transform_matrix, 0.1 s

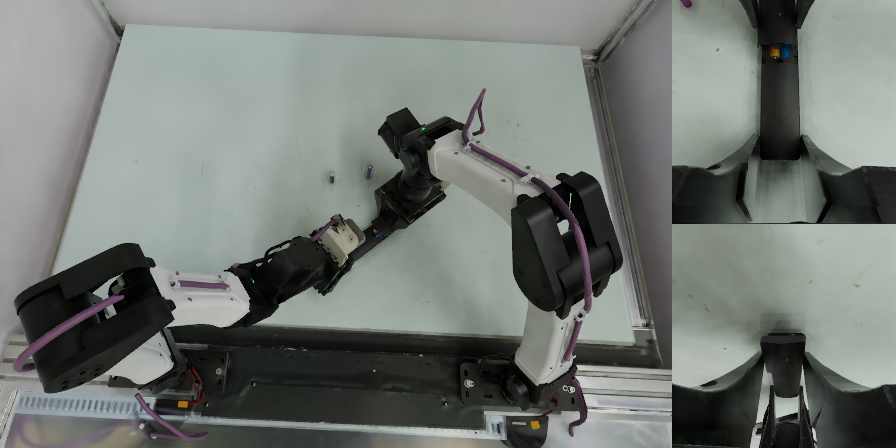R 301 -80 30, 2 1 -100, -76 -65 -2, 37. L 215 16 20, 55 -64 -54, -76 -66 0, 38. Camera -27 21 821, 36 1 -93, 5 -100 1
right matrix: 0.651 -0.759 0.016 0.301 -0.759 -0.651 0.011 -0.080 0.002 -0.019 -1.000 0.030; gripper: 0.037
left matrix: 0.354 -0.755 0.552 0.215 -0.408 -0.655 -0.635 0.016 0.841 -0.001 -0.540 0.020; gripper: 0.038

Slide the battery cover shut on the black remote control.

right matrix: 0.657 -0.754 -0.002 0.299 -0.754 -0.657 0.008 -0.080 -0.007 -0.004 -1.000 0.018; gripper: 0.000
left matrix: 0.354 -0.755 0.553 0.215 -0.409 -0.656 -0.634 0.016 0.841 -0.001 -0.540 0.020; gripper: 0.000
